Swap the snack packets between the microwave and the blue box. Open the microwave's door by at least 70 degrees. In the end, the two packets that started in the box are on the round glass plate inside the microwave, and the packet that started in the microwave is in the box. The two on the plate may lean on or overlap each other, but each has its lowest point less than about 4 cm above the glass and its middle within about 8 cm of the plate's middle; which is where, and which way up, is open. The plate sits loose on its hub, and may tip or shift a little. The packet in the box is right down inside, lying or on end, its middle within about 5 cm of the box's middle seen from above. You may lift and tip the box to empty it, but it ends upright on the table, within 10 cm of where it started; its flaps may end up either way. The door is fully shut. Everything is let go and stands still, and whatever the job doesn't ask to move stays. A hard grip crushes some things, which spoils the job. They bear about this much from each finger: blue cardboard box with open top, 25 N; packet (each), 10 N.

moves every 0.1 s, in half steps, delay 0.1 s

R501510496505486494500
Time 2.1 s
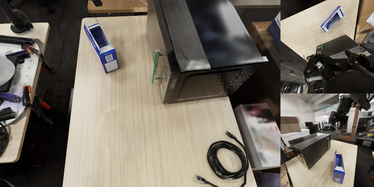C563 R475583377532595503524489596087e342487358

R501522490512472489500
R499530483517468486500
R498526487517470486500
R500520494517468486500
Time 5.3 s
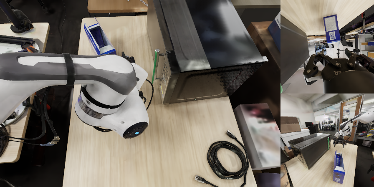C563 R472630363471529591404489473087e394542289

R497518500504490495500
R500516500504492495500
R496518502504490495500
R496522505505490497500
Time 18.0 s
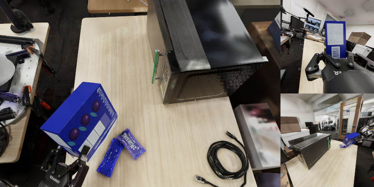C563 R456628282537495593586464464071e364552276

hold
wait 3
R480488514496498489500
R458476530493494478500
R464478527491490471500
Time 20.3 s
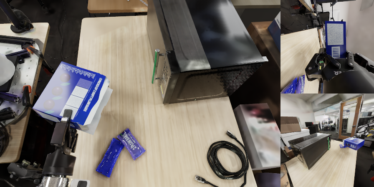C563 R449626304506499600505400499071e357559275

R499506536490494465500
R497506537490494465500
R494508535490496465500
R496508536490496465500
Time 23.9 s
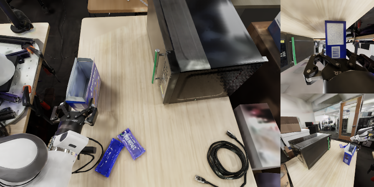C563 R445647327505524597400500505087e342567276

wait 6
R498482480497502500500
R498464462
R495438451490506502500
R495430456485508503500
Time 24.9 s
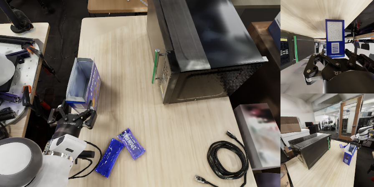C563 R446643321506526596400500506087e340562276

R496422471477512502460
R497416479473516504460
R498412490472516505460
R497410497472516505461
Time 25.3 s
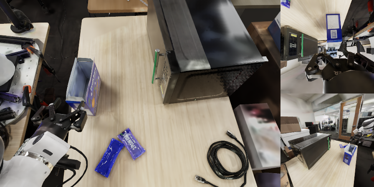C563 R445626314513542590401499515068e332546281

R500412500473516504471
R498412499473516504481
R494448500485510503491
R496484502
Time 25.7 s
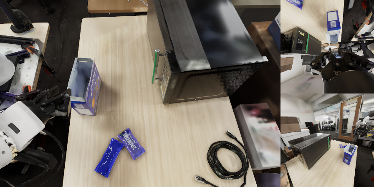C563 R445609314520558579403500525033e324530291

R502508501
R506504500
hold
hold
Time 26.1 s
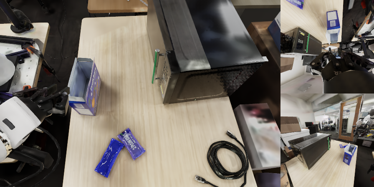C563 R445608314521559578403500526033e323528293

hold
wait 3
R502496494499502502500e500494503
R509482477492508506500e505478512
R517462452482514511500e514452527
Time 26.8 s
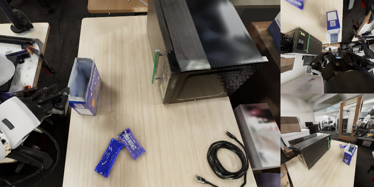C563 R446608313522560577404499528033e323527294

R526440436476520516500e525424545
R534422432472528521500e536408560
R546408437469532521500e545402573
R557396452465534520500e559400588
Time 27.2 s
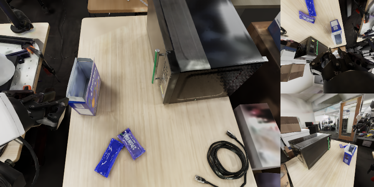C563 R451597301525573563409495542033e326515300

R575392474463536521500e575402600
R590398503463536521500e592410610
R603414533468534520500e608424616
R611442561470532519500e617444618
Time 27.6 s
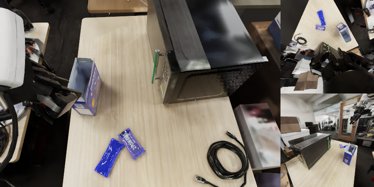C563 R470573296525592530427498568033e344495323

R618476587473530519500e624464616
R621512608477528517500e628484609
R613548620481524516500e629504602
R600578623487522515500e622520588
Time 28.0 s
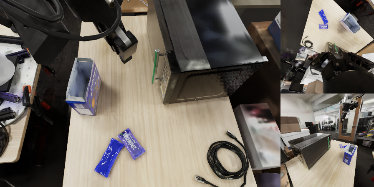C563 R494571316516598507444503582033e369488346

R584598624493520515500e612532575
R566606617495516515500e600540562
R549604603498514514500e585542549
R533594581501514511500e569540533
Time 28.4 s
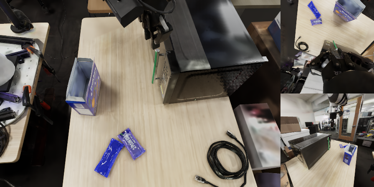C563 R509589339507600500454503589033e390494360

R522570558503510508500e547530522
R510540538502504504500e526518512
R505512512e510506503
hold
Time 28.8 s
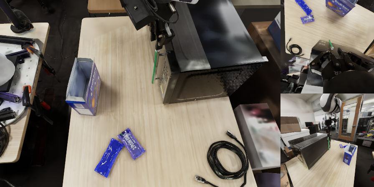C563 R513605352500600500461500592033e400500366

hold
hold
hold
hold
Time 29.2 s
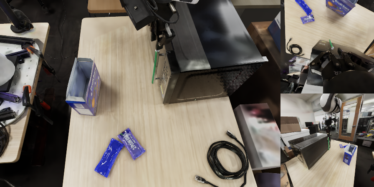C563 R513605352500600500461500592033e400500366

hold
R502520501
R503534503
R505542504
R503522503
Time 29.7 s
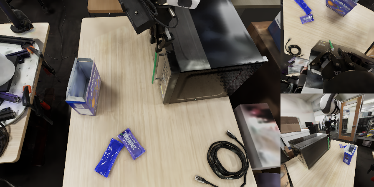C563 R513610352499600500460500592033e402501366

R502512501
R500514500
R502520501
R503520500
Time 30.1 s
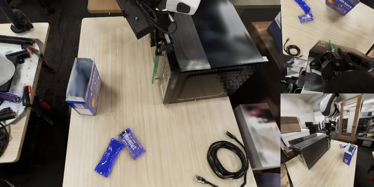C563 R513613353500600500460500592033e403502367

R504514501
R503514500
R502516501
R502512501
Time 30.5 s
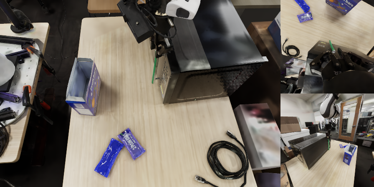C563 R514616353500600500460500592033e405503367

R502504501
hold
R500500500502500501466
R500500500502500501466
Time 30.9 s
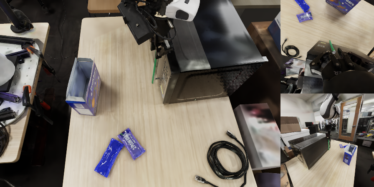C563 R514617353500600499460500592033e405504368

R502500501500500500470
R502500504500500500481
R499502507500500500484
R499502507500500500484
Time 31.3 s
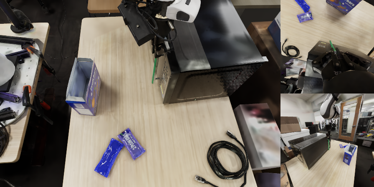C563 R514617352499600500460500592015e405503367

R499500507500500500485
R499500507
R499502507
R499502507
R499500507
R499500507
R499500507
R499500507
R499502507
R499500507
R499500507
R499502507
R499502507
R478502510
R457502513
R432502518
R411502521503502505490
R410502526
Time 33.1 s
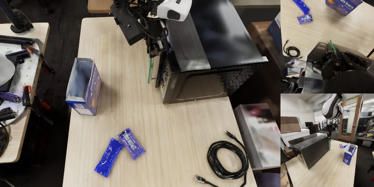C563 R510617352502600499461502592015e401501367

R431502528
R432502531500502500490
R450502528
R453504534
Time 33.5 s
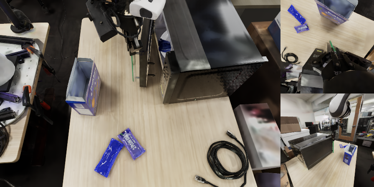C563 R492617355499600500463500593016e388493362

R448504537501502498490
R430504545
R451504539
R461502540501502498490
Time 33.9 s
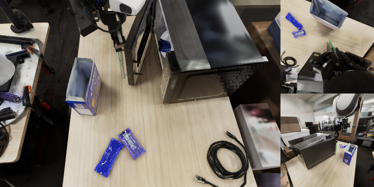C563 R480617359499600500464500593015e379489358

R457502545
R436504556501504498490
R455502546
R467502545501502496490
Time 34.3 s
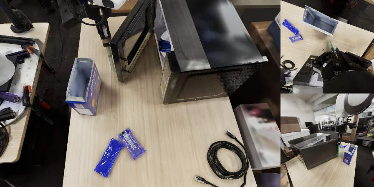C563 R470617364498600499466500594015e372488355

R463502550501502496490
R447502562502504494490
R466502550502502494490
R475502547504502493490
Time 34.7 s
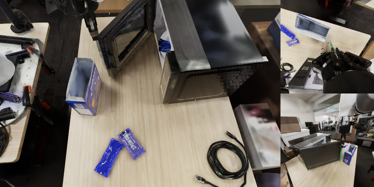C563 R459617372499600500469500595015e363486351

R470502553502504491490
R456502570505504488490
R472502555503500490490
R481502547503502490490
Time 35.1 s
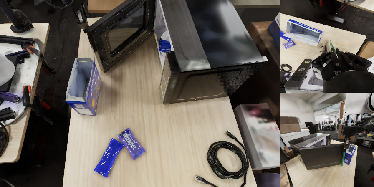C563 R451617381503600501471500596016e355486348

R479502553502504488490
R466502571505504485490
R479502553505502488490
R500500500500500500490
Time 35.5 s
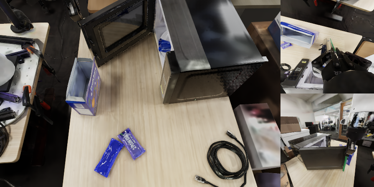C563 R445617389508600502472500596016e351487347

hold
R510500482
R505500494
hold
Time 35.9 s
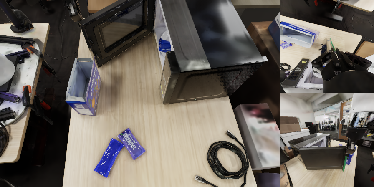C563 R445617388508600502472500596016e351487347

hold
hold
R486500525504504493514
R471500552506506487507
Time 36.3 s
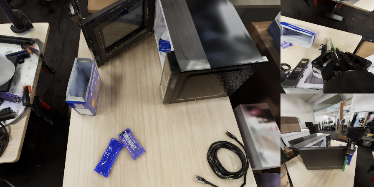C563 R445617389508600502473500596016e350487347

R475500547506504487507
R476502540502502491500
R482498545501502490500
R471502565499502489500
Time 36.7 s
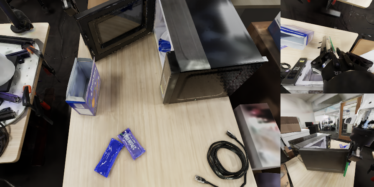C563 R440617399516599505475499597022e347487347

R473502566501502490500
R483500557502502491500
R487502552501502493500
R494502529
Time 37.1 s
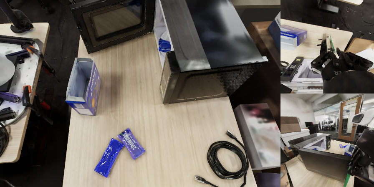C563 R435617411522597506477499597022e346487349

R499500523
R500500521500500497500
R494502529
R496502523500500497500
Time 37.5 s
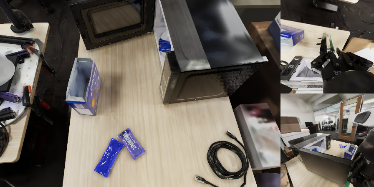C563 R433617418525597506478500597022e347487352

R502500510
R503502508
R501502511
R501500514
